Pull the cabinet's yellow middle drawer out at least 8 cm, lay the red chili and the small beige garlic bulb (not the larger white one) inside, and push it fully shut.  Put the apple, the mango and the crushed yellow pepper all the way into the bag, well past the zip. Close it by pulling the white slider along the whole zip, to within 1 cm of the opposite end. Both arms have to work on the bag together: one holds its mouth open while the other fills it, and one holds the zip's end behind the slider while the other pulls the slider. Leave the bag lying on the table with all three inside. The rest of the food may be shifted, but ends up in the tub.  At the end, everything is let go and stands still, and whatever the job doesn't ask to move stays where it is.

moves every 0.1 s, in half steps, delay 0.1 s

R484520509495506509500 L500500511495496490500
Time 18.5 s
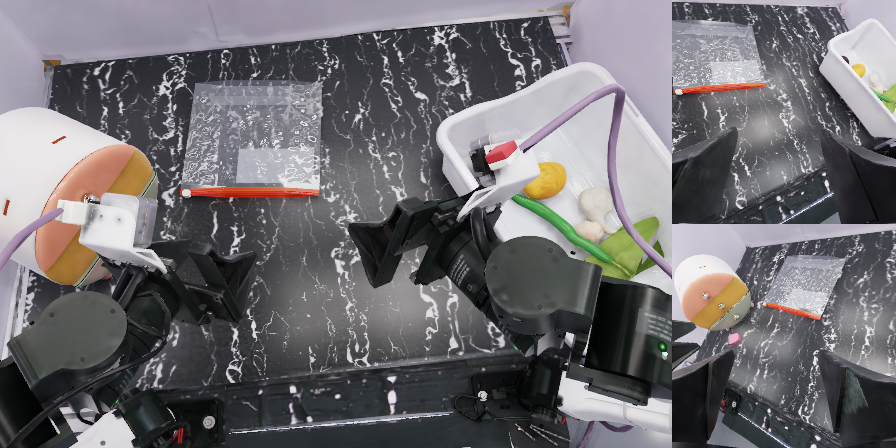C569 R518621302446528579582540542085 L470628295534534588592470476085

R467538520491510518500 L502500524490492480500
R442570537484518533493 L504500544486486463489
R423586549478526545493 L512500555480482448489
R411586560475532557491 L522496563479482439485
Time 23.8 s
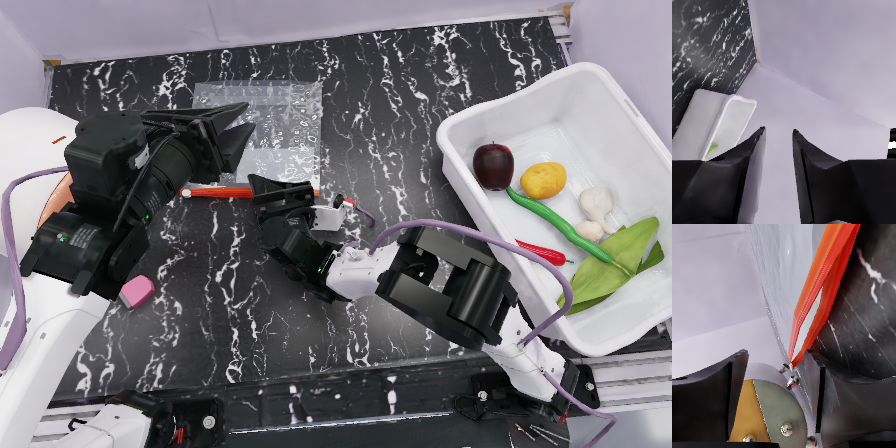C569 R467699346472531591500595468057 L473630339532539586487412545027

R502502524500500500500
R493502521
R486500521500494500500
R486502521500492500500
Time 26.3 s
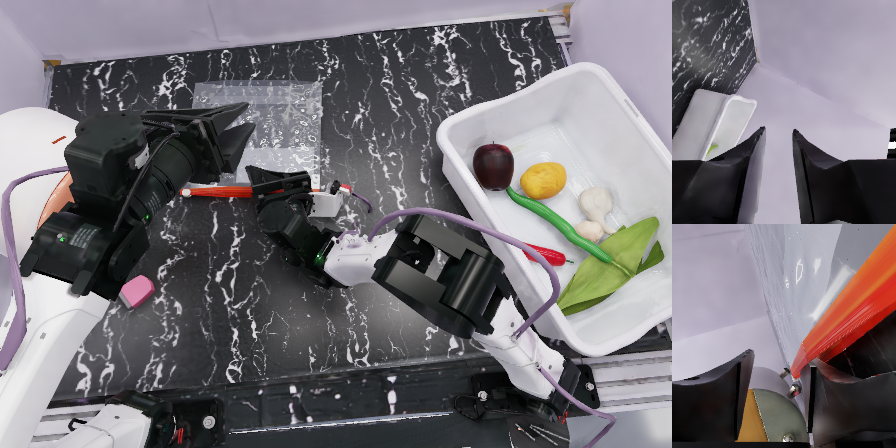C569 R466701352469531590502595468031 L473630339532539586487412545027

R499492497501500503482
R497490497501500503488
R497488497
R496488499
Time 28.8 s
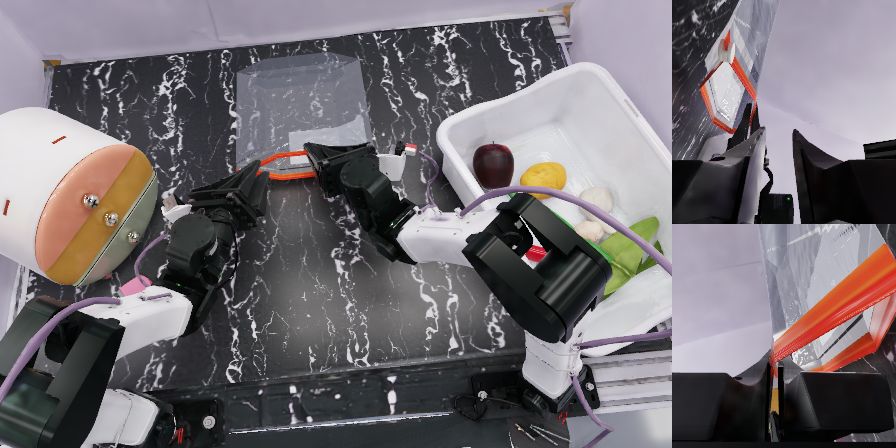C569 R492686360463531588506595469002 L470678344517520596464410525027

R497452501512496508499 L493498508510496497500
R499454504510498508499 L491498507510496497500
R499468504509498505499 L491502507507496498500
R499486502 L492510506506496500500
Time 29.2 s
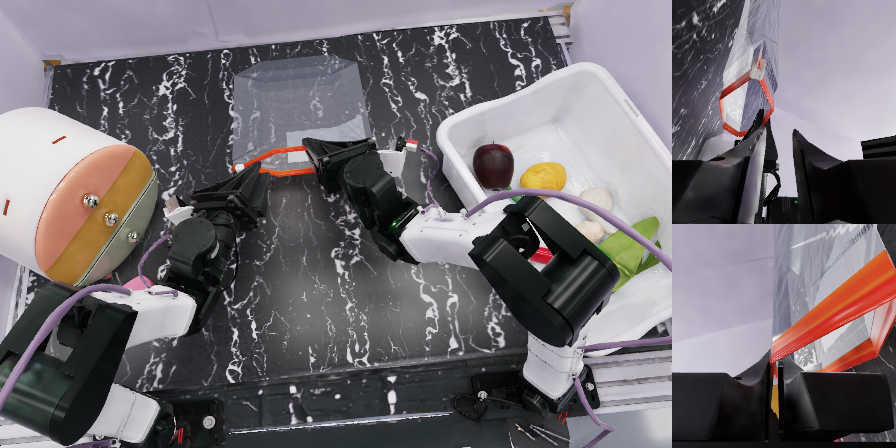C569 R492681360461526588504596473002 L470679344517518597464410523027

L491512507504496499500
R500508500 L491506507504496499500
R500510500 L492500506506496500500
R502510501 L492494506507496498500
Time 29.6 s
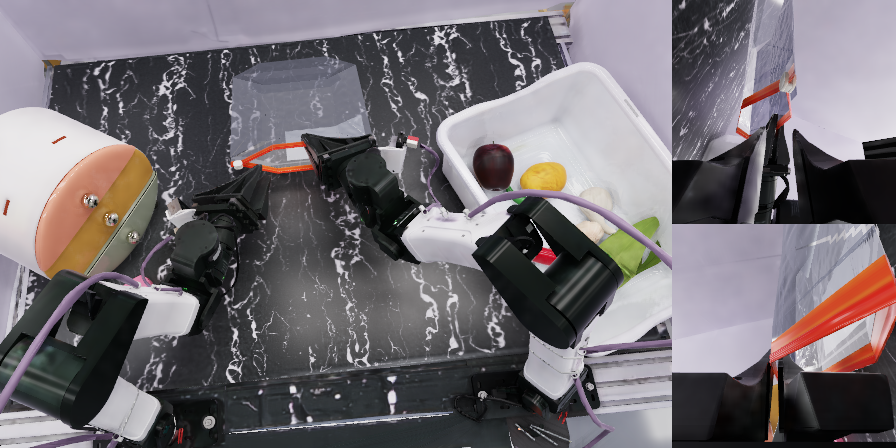C569 R492678360460523589503597476002 L470682344517518597464410523027

R502510501 L492496506506496500500
R500510500 L491498507
R500510500 L492498506
R500510500 L492498506
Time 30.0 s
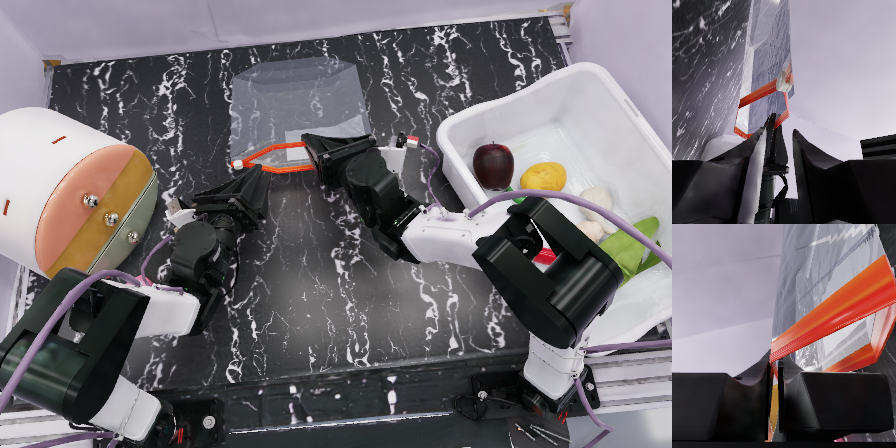C569 R492679360460523589503597476002 L469681344517516597463410522027

R500508500 L494498504
R500508500 L497498503
R500508500
R500508500
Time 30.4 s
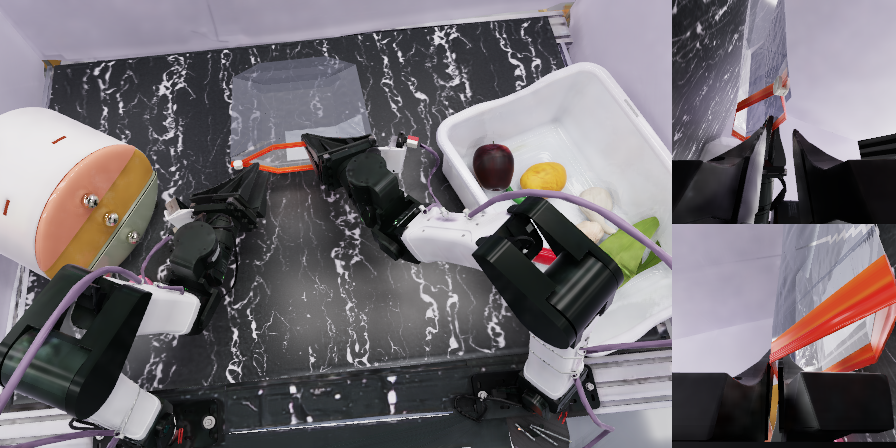C569 R492679360460524589503597476002 L469681345516515598463409520027

R500508500
R500508500
R500508500
R500508500 L505498515502500507500
R500508500 L509496529504498514500
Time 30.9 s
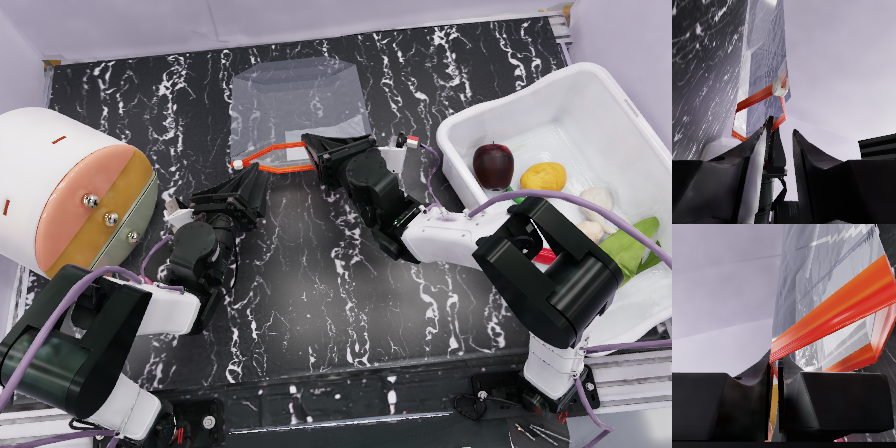C569 R492679360460524589503597476002 L469681345515515598463409520027

R500508500 L510494538506498513500
R500506500 L511492542505498510500
L509496529502500507500
L506498524
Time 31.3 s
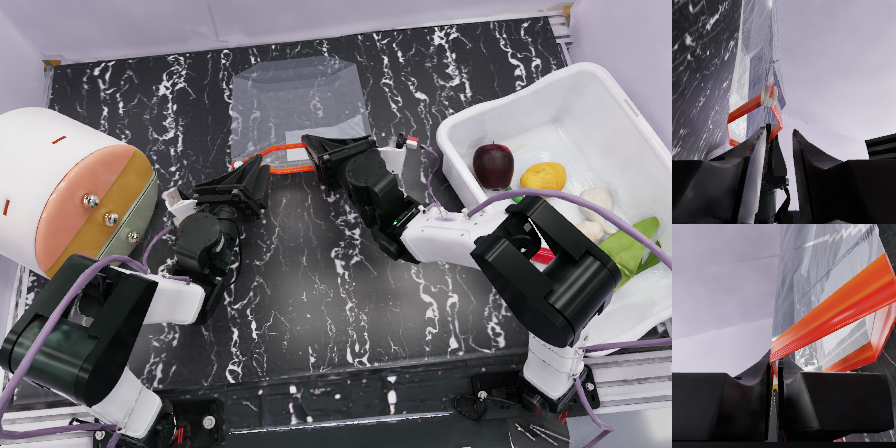C569 R492680360460524589503597475002 L469681349514513598468407517027

L506500524
L506502525
L508504526
L506502525
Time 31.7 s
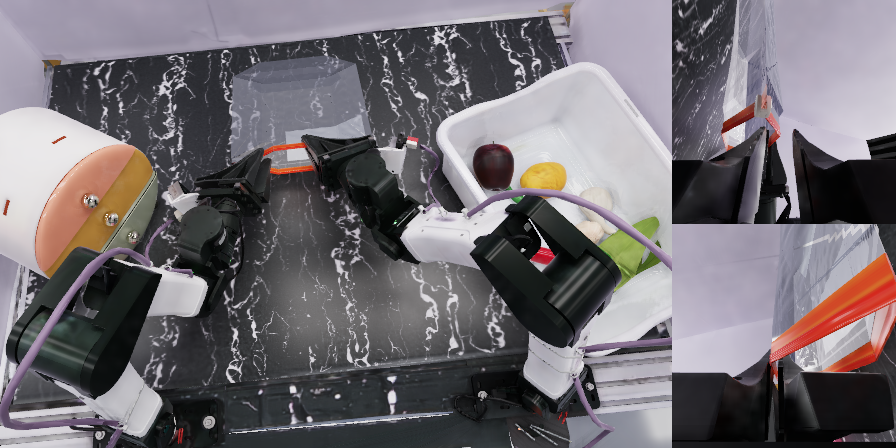C569 R492680360460524588503597475002 L470681352513512598469406516027

L508504526
L508504520
L508504513
L508504507
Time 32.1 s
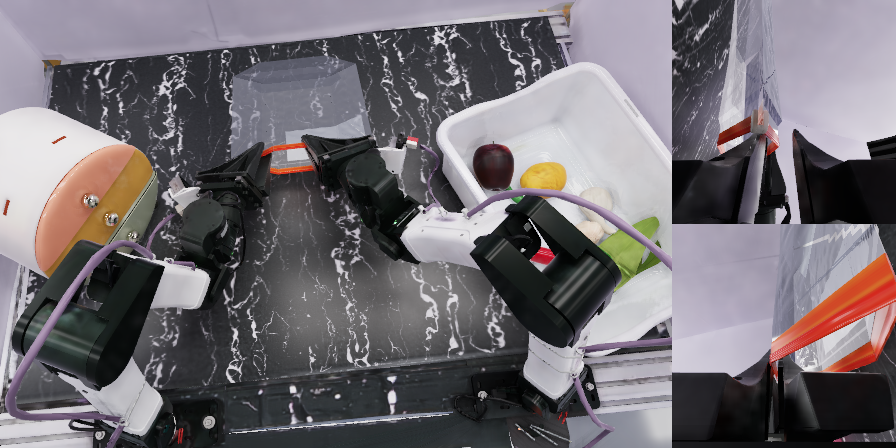C569 R492680360460524588503597475002 L470681354513512598469406516027

L508502507
L508500507
L508500507
L507500505
L506502502
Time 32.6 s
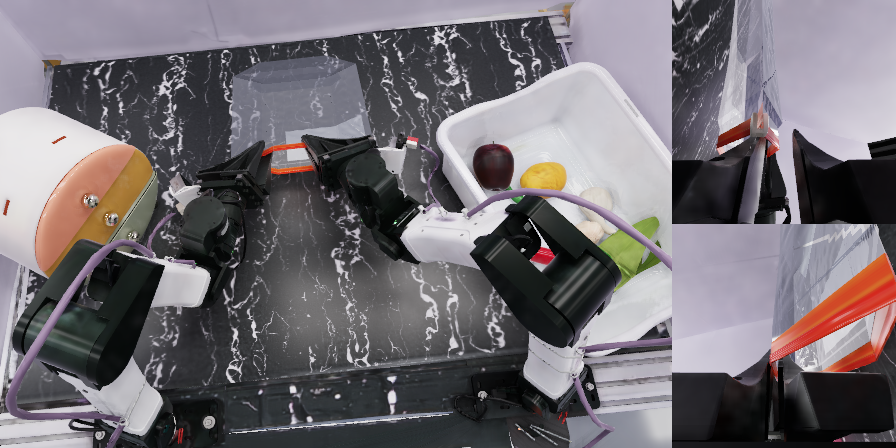C569 R492680360460524588503597475002 L470681355513513598469406516027

L504502499
L504500499
hold
hold
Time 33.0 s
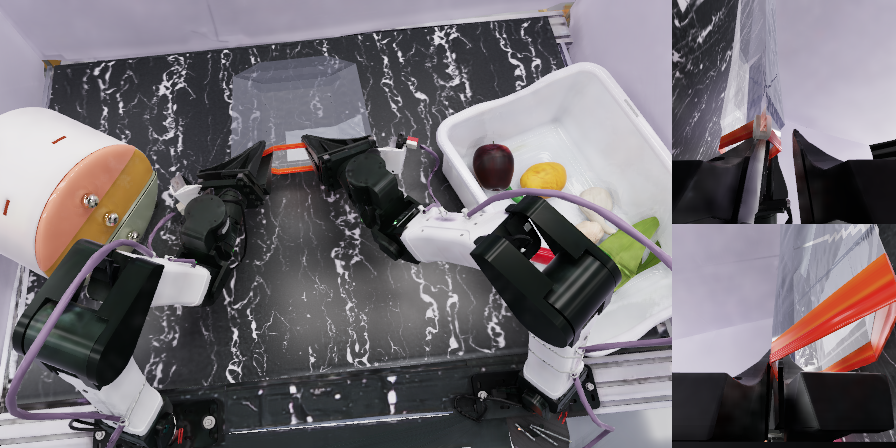C569 R492680360460524588503597475002 L470682355513514598470406517027

hold
L502498501500500500473
L500498500500500500473
L500498500500500500484
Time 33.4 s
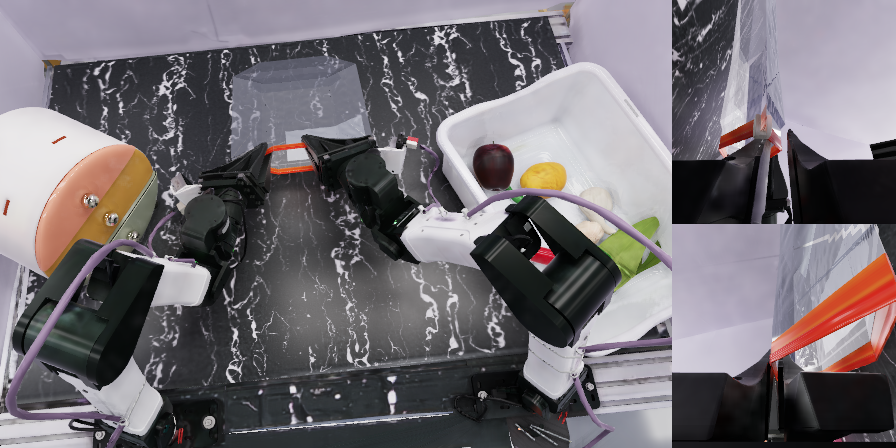C569 R492680360460525589503597475002 L470682355513514598470406518009

R500496500
R500496500
hold
R500496500500500500517
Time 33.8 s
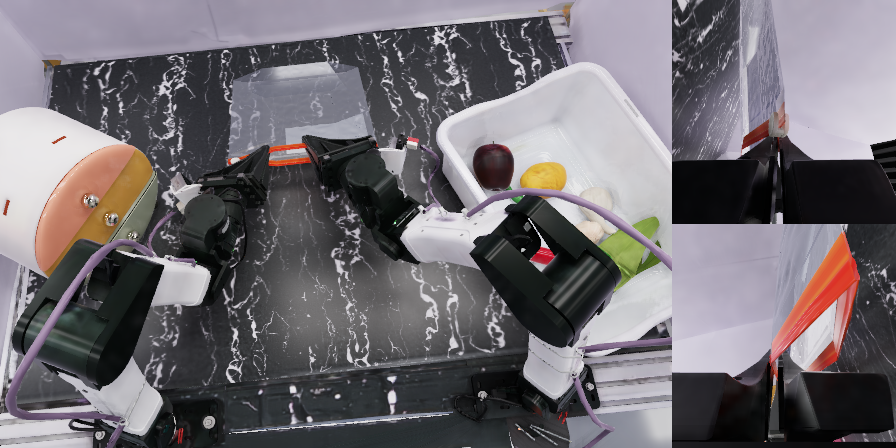C569 R492680360461525589503597474002 L470682355513514598470406518001

R500496500500500500517
R500496500500500500515
hold
hold
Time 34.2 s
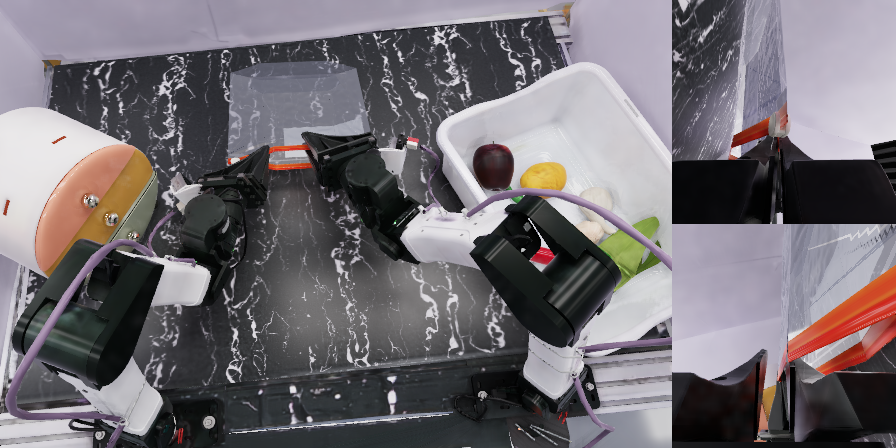C569 R492680360461525589503597474017 L470682355513514598470406518001

hold
R500496500
R503482503 L506474502
R508466507 L511448506
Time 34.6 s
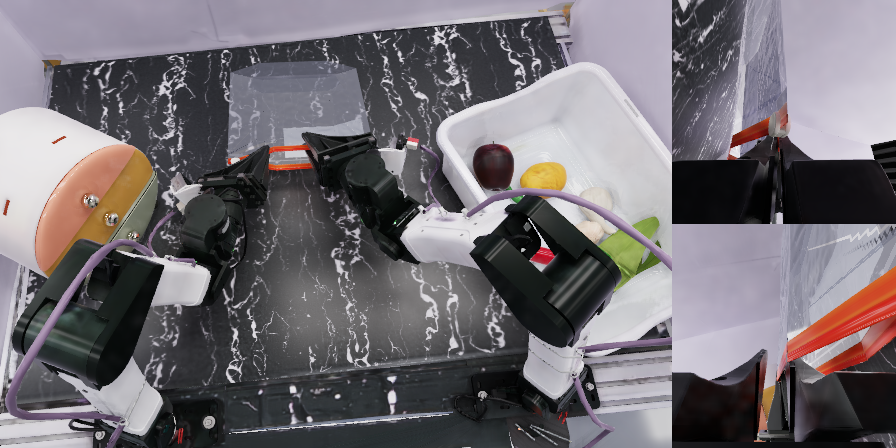C569 R492680360461525588504596474017 L470682355513515598470406518001

R517438512 L517412512
R525406519 L523382519
R529382525505500504500 L529374521
R531384526 L531380522
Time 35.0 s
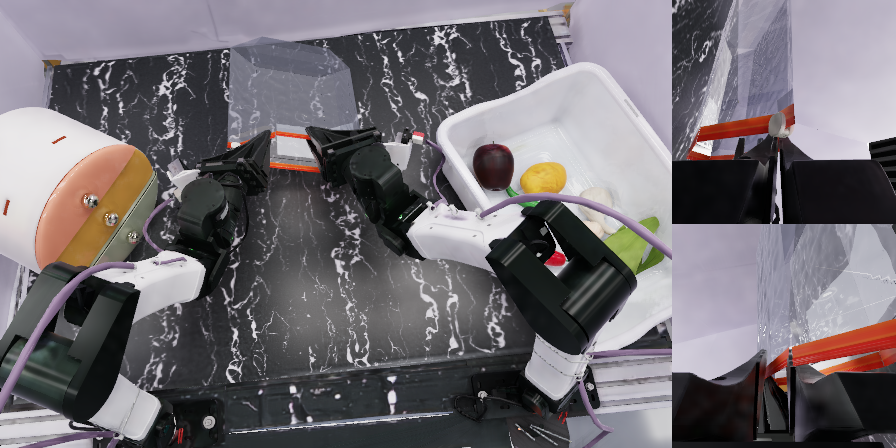C569 R495674362461525589503596474018 L473669358514513598470406517001

R530410523 L527400518
R529430519496496494500 L527414514494498500500
R521454495494496492505 L517450506494498500500
R514466473494496492505 L511472500
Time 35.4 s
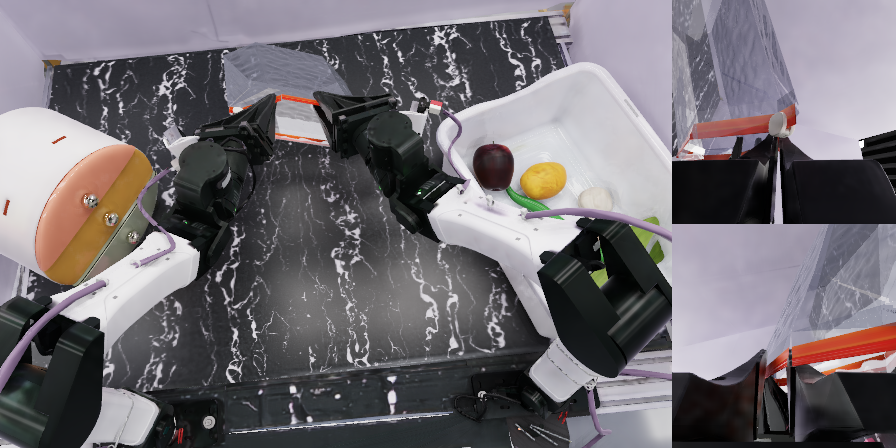C569 R499658366461522590499597476018 L477653362513513598470406516001

R515468446496496492514 L503488497
R517458428499496496511 L499494497
R562472422487504478516 L498492499492498497500
R598488427472512460509 L498488499487498495500
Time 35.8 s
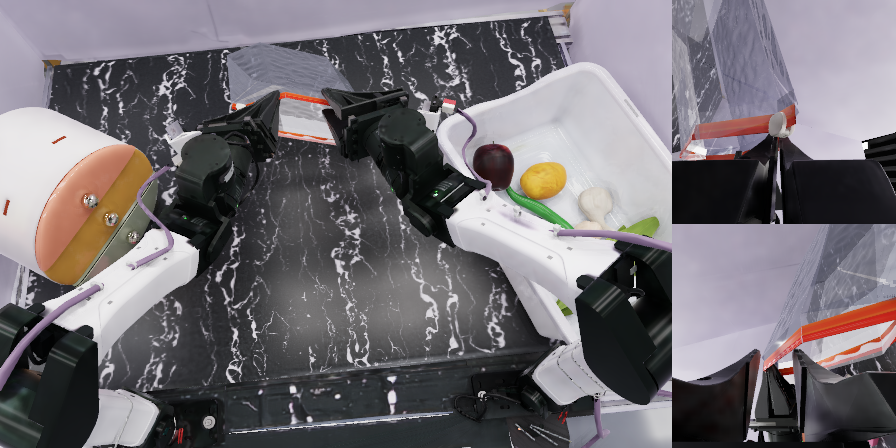C569 R502653360461526589502596473033 L478652362514515598471406519001

R640512442457520442514 L498486499480498495500
R666536451446522430508 L498488499477498494500
R682550461440524423513 L499498497472498494500
R686562454435524420508 L497508497469498497500
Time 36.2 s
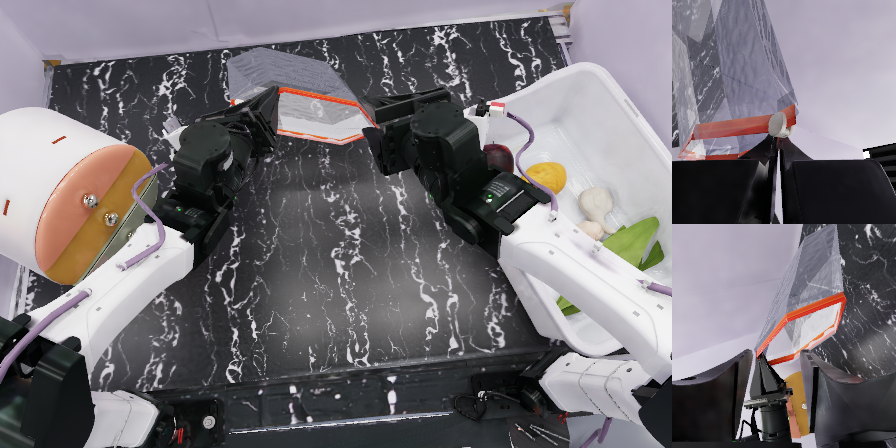C569 R520649352476545586518589458049 L478649362513522597469408525001

R679568445433522419514 L498514495467498497500
R672566440431520420509 L498516493467500497500
R668566445435518421513 L498514493475500498500
R668574452434518423508 L498514493484500498500
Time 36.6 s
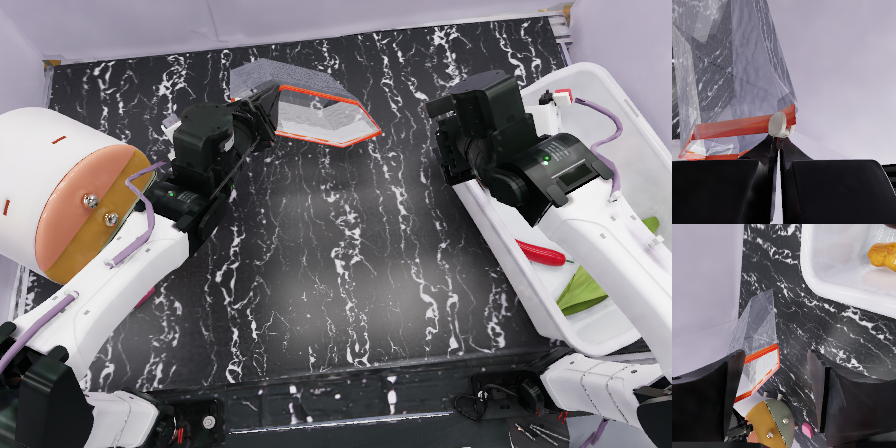C569 R544654348505570571536565433064 L478649362513534593468413537001

R675588456435518426511 L498514493490500499500
R681590463440516430507 L498508495494500498500
R666586476446514436510
R650582485449512439506
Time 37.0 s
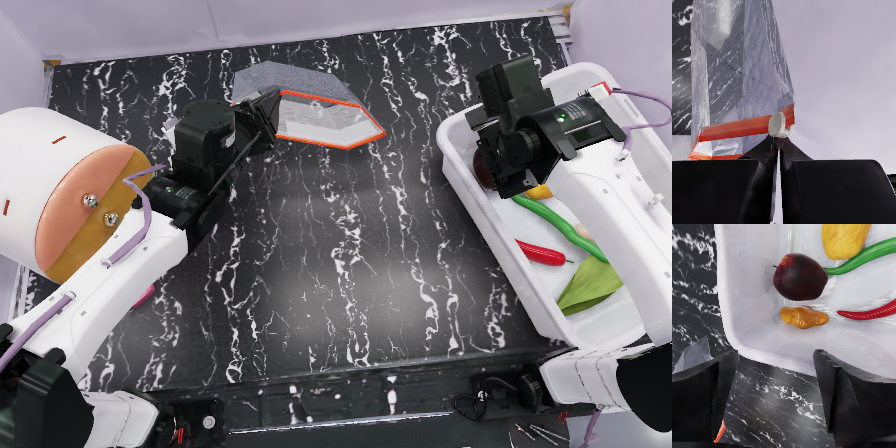C569 R568665345535581548542532415077 L479651361513539591469415542001

R615576488457508449506 L498496499
R591564488462504457500 L497496501
R562536486475502468500 L497496501
R543516488483500477500 L497496501
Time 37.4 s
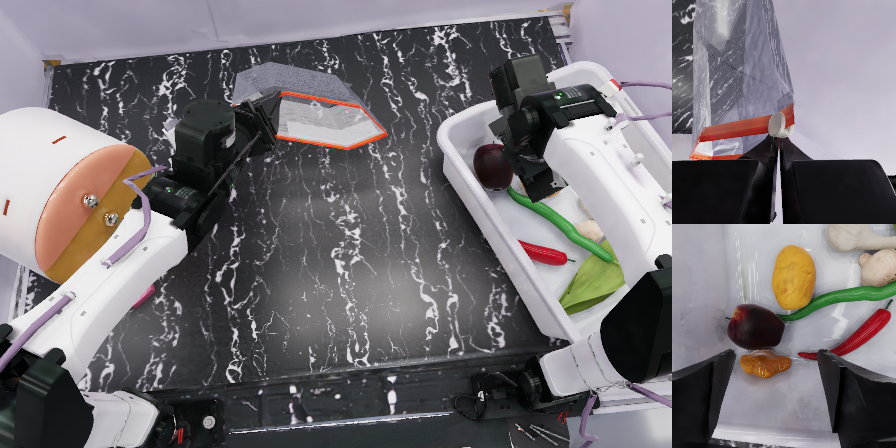C569 R584676345553579531541508409083 L479651361514540591468415542001

R528510487487500483500 L497496501
R524510487488500487500 L497496501
R522510487489500488500 L497498501
R520510486489500488500
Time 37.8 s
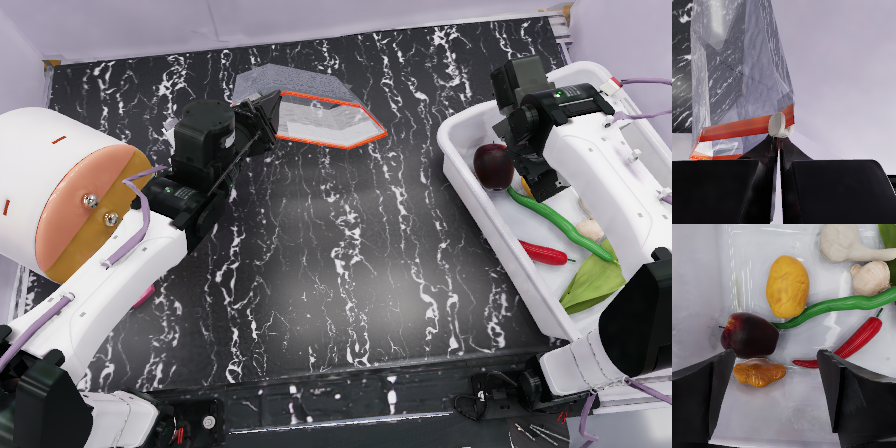C569 R586676345556578530542505409083 L479651361514540591468415542001

R517508487491500490500
R513508488492500493500
R508506490495500496500
R504504495
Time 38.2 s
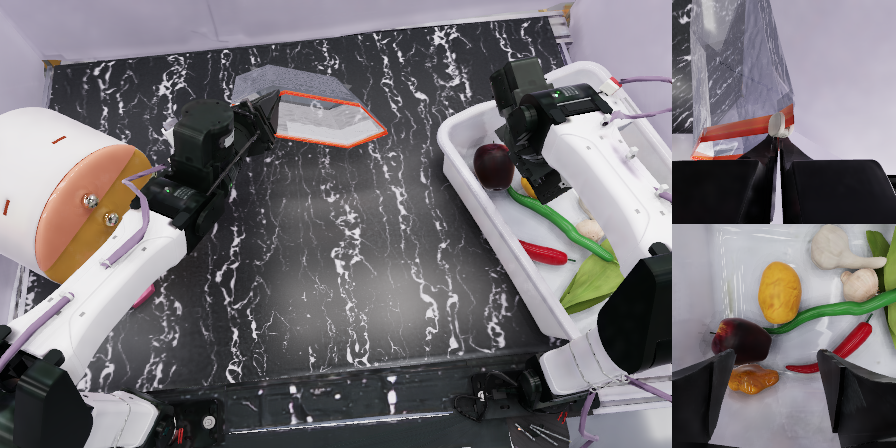C569 R588677344559576527542500409083 L478651361514540591467415542001

hold
hold
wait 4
R512518508506500502500
R524536515510500501500
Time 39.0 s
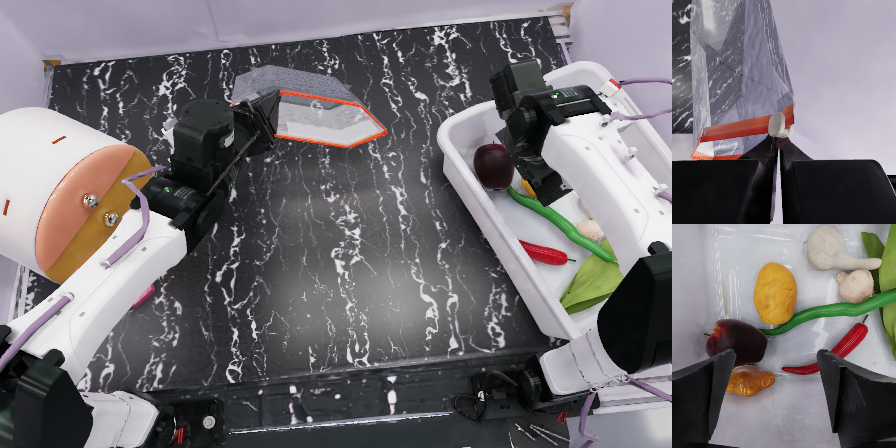C569 R588678344560576526542498409083 L478651361514540591467415542001

R538556524515498501500
R542556538524496504500
R539544550530496504500
R500500500500500500500
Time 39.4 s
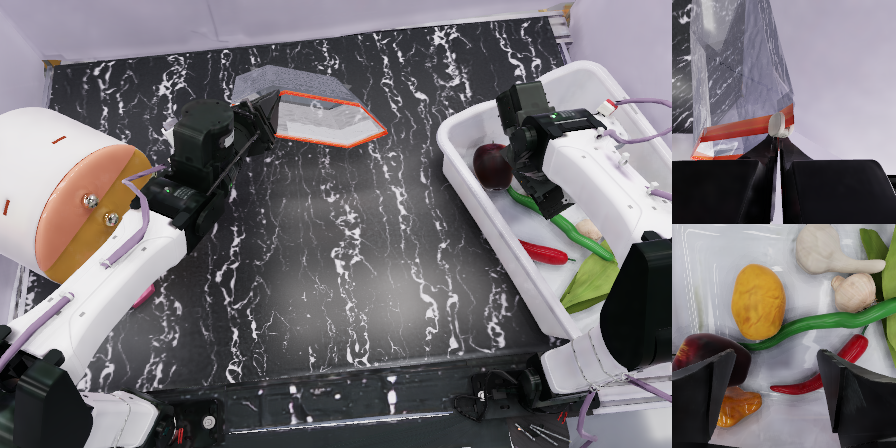C569 R593688341561576522541493409083 L478651361514540591467415542001

R500500500500500500500
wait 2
R496500501
hold
R492510510514488507500
R488520521529478515500
R493520531545468518500
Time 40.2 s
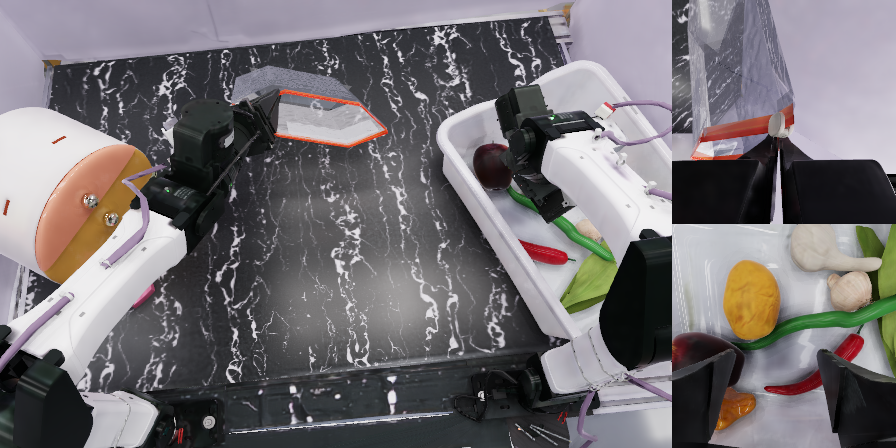C569 R594691339561576522543491410083 L478650361514539591467415542001

R494500557561462520500
R504478573571460515500
R509466577573458509500
R509466575565464502500
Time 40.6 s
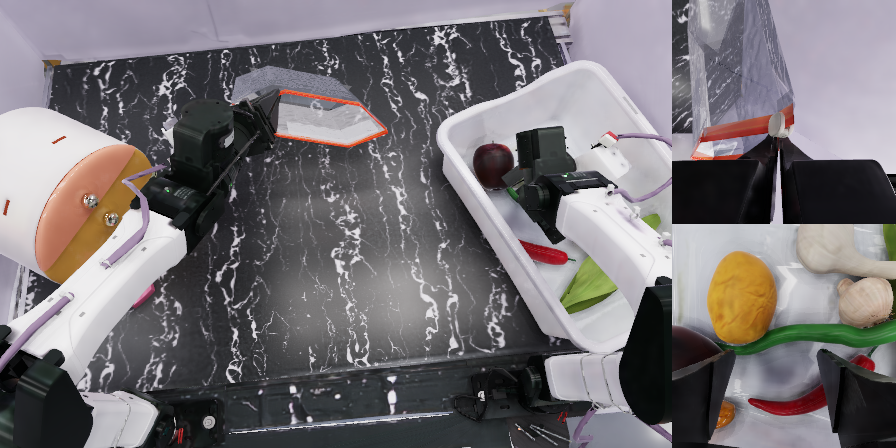C569 R597697337553574542555508417083 L478650361514539591467415542001

R505466574556468497500
R503480582546474497500
R503494580534480499500
R507502577527486503500
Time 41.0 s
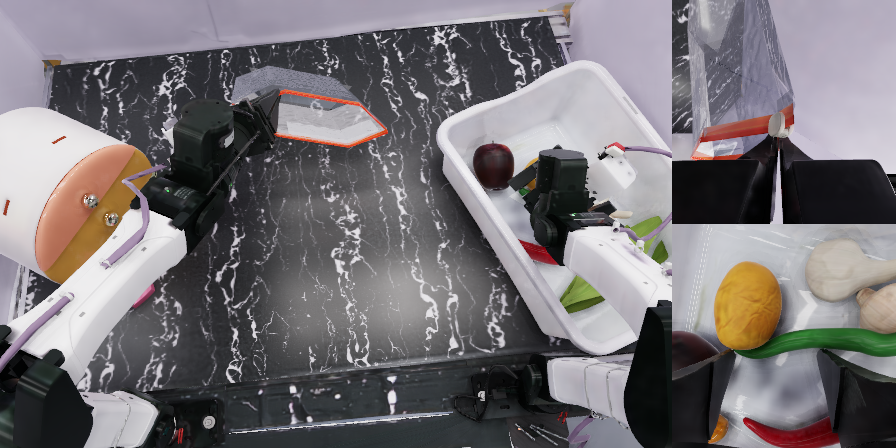C569 R600699342549564560564521426083 L478650361514539591467415542001

R504510567522488504500
R501504558520490505500
R498498552520490505500
R495498538515492505500
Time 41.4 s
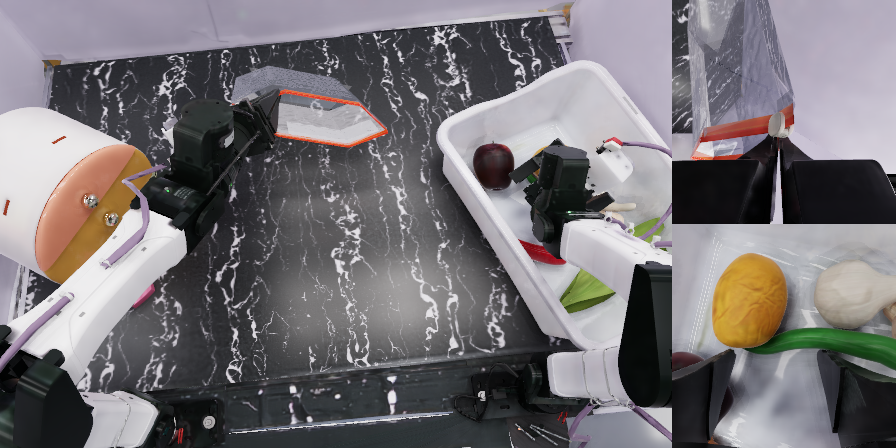C569 R602702348548560564565524428083 L478650361514539591467415542001

R492500527511492506500
R489502519506492506500
R488502515506492508500
R488502515506492508500
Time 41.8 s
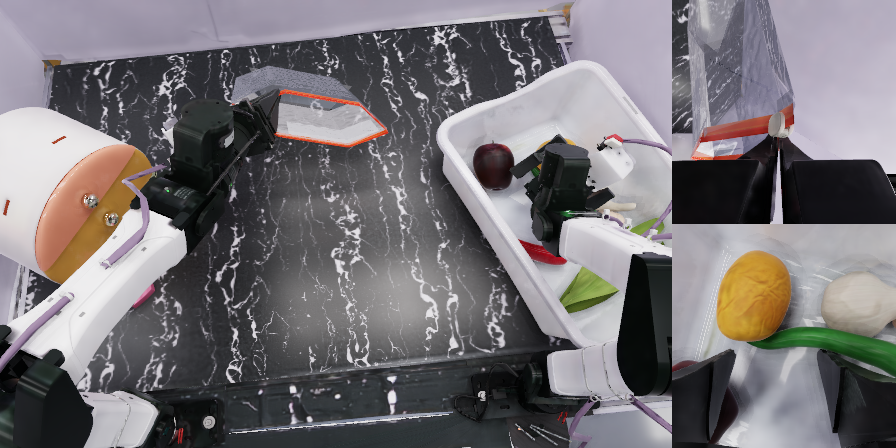C569 R603702350548558566566526429083 L478650361514539591467415542001

R488502515506492508500
R487502512504494508500
R489502507502496505500
R490502503
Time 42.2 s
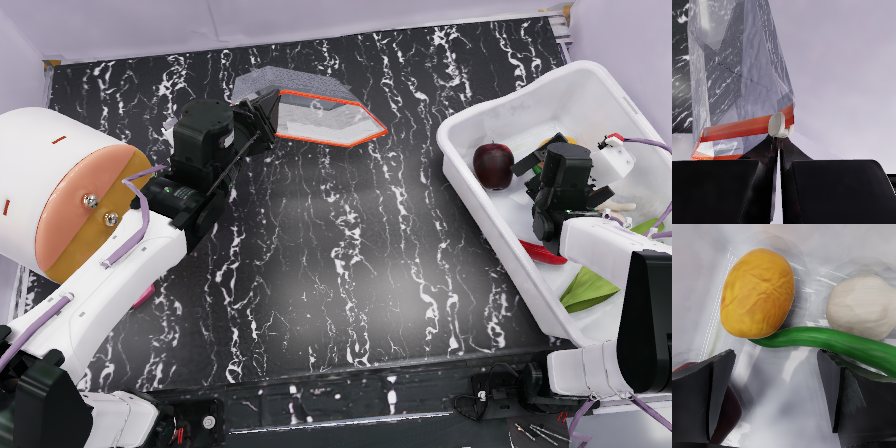C569 R603702352547557568567528431083 L478650361514539591467415542001

R490502503
R490504503
R493504502
R493504502
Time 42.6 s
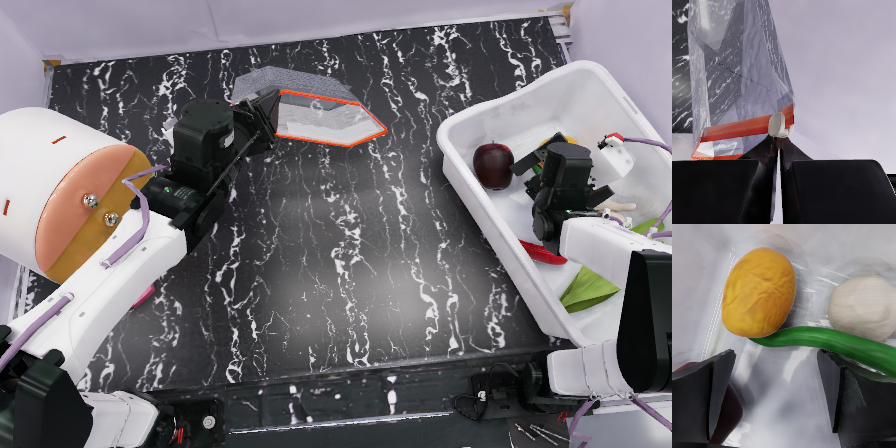C569 R603702352546557568567528431083 L478650361514539591467415542001

R494504500
R494504500
R496504499
R496504499
R498504499
R496504499
R498504499
R498504499
R498504499
R498504499
R496504499
R498504499
R491488490
R486474480
R479450465
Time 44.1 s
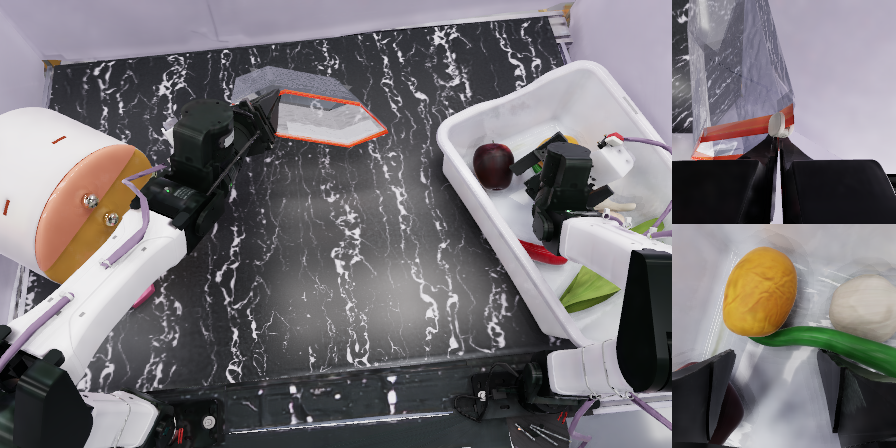C569 R602702352546557568567529431083 L478650361514539591467415542001

R473428452
R491404437494504500500
R510392429489510500500
R536388417480516503500
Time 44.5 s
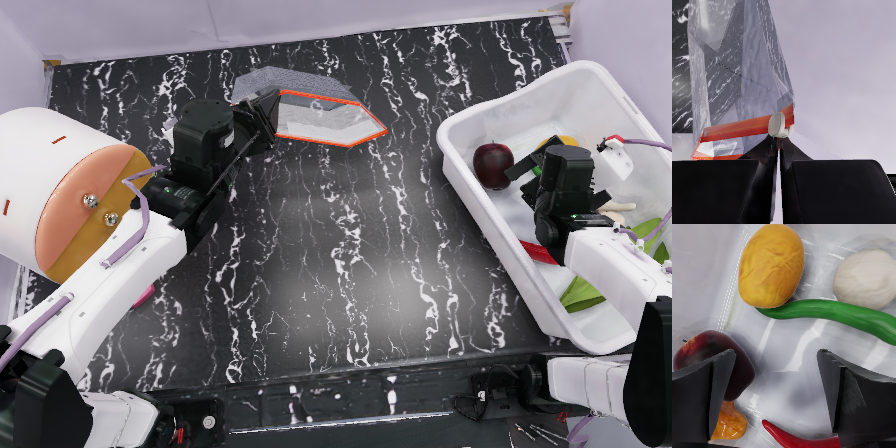C569 R596695345540562568567530433083 L478650361514539591467415542001

R551386410473518505500
R564398391464522506500
R563412376459520509500
R552432372459516509500
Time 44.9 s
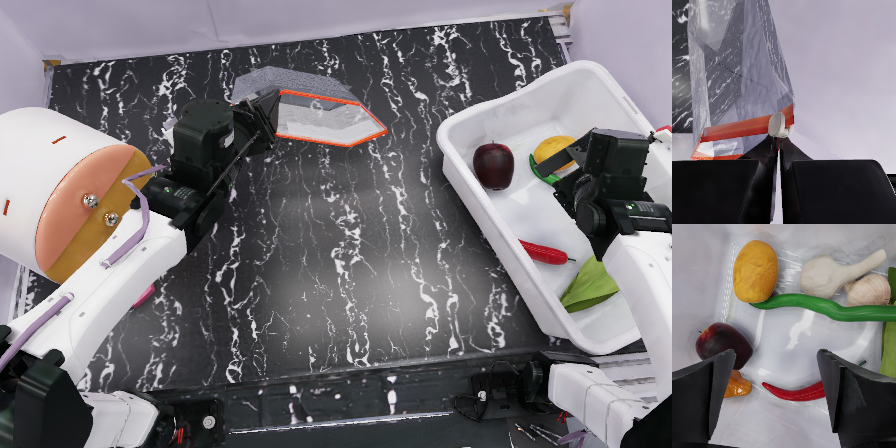C569 R602679336540572557560527425083 L478650361514539591467415542001

R543444373461512507500
R532454386467506503500
R529458389472502501500
R530458392475500498500
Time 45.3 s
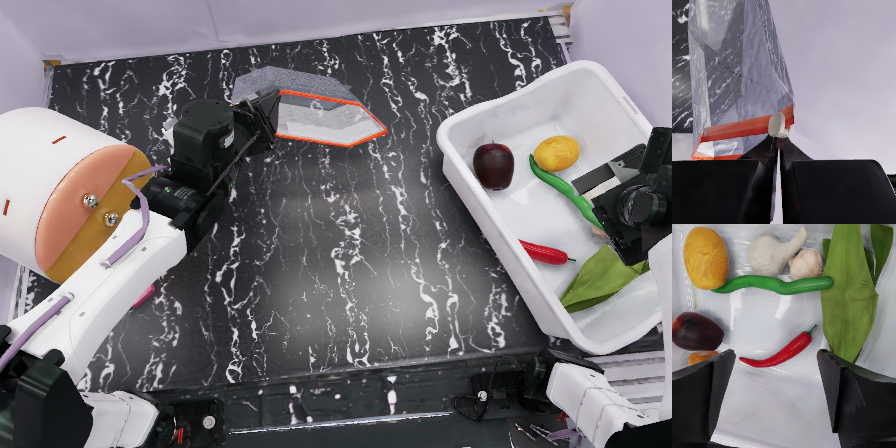C569 R608674320536585540550518415083 L478651361514539591467415542001

R532460399480500495500
R532462399482500496500
R531466401483498494500
R530470404483498494500
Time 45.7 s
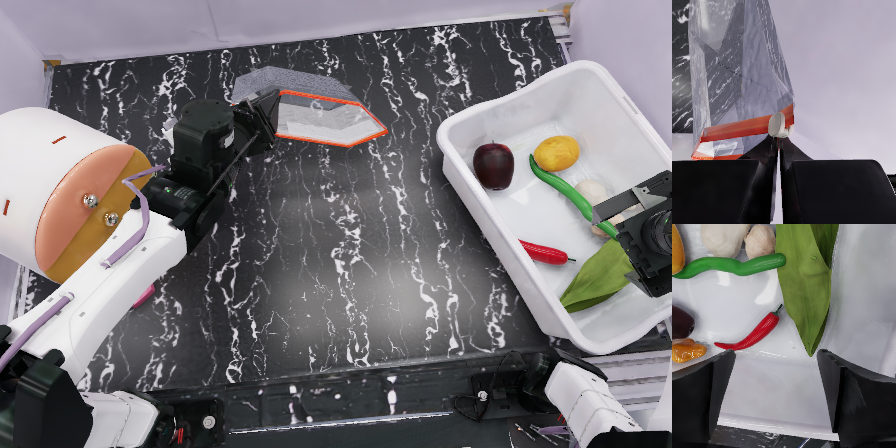C569 R611672306531591529545512412083 L478651361514539591467415542001

R520470431489494490500
R519470441489492490500
R519470447491492488500
R526470445492496487500
